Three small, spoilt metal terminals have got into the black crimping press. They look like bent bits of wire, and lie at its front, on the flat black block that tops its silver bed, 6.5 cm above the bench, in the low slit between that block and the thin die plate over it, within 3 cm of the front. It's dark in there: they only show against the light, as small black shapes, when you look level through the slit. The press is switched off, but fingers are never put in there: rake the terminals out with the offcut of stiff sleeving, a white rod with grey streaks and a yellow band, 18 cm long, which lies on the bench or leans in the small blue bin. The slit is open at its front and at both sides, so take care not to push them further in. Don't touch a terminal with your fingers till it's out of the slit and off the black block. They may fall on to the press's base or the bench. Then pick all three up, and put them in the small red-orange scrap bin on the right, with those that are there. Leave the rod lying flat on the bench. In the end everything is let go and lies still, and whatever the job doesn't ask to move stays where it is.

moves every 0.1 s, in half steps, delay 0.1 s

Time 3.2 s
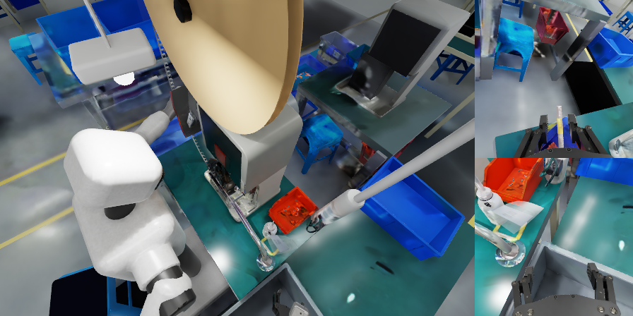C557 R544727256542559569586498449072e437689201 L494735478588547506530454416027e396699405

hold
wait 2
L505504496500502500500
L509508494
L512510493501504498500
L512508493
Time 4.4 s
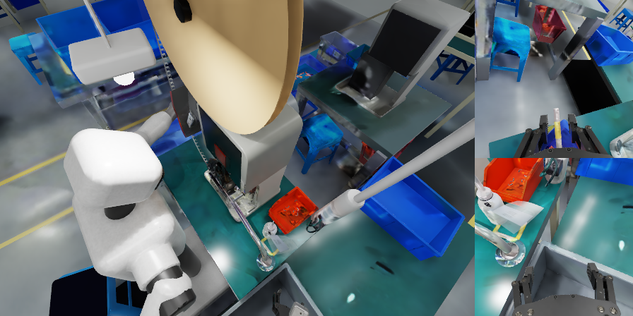C557 R544727256542559569586498449072e437689201 L497737476588547503527455415027e398698405

L506508499
L507508500
L506508499
L507506497
L506506499
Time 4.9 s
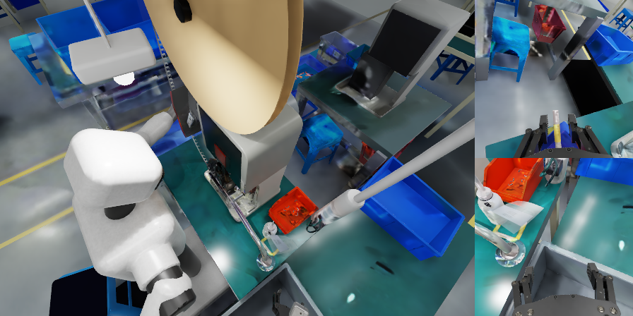C557 R544727256542559569586498449072e437689201 L498739475588547503527455415027e400698405

L506506499
L504506501
L506508499
L506506499
L503504499500500500493
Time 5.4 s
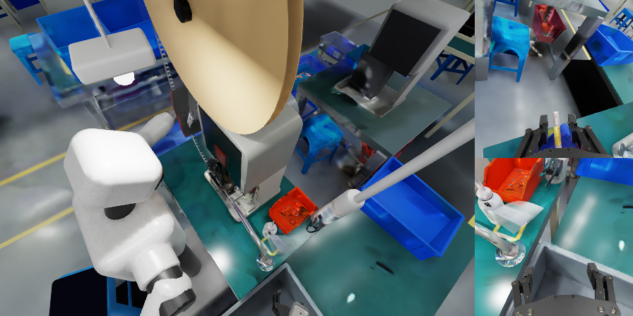C557 R544727256542559569586498449072e437689201 L499740475588547503527455415027e401698405

L502502501500500500493
L502504501500500500476
L503502499500500500479
L501502498500500500490
L500500500500500500494
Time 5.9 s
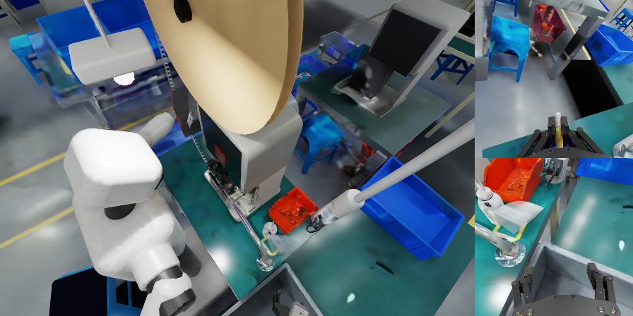C557 R544727256542559569586498449072e437689201 L500740475588547503527455415007e401698405

L500502500500500500494
L500502500500500500495
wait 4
L494456498500502493495
L489412495499504487495
L479394517497498483495
L476402532493492481495
L461420536485490480495
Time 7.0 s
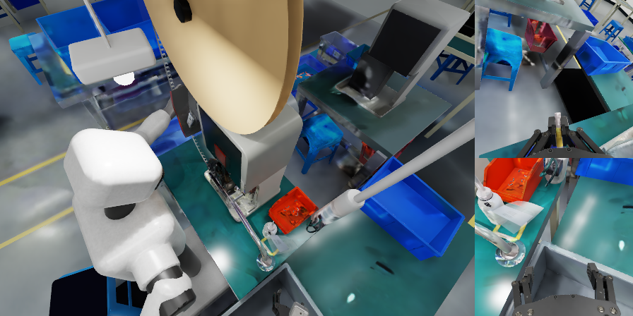C557 R544727256542559569586498449072e437689201 L497725476592539502523450417007e397698406

L452432532477490480495
L443444531475490480495
L442448526473492479495
L463472516485494487495
L487492508495496497495
